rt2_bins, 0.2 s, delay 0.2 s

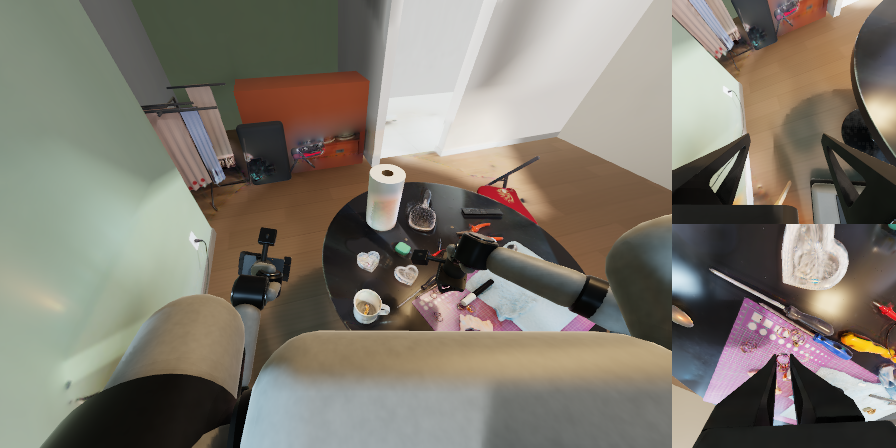R 391 -246 68, -2 -1 -100, 88 -47 -1, 16. L 457 269 105, 76 14 -64, 0 -98 -21, 89. Base. Camera 62 61 668, 70 1 -72, 1 -100 -1

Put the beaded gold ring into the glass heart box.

0 152 164 130 129 127 165 223 128 128 128 128 128 128 2 128 128 128
